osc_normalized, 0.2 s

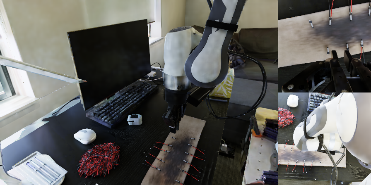R 373 71 71, 0 1 -100, 9 100 1, 17. Camera 158 611 497, 50 -75 -44, -84 -54 -5

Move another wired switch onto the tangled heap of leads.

[-0.015, -0.006, -0.003, 0.000, 0.000, 0.000, 0.58]
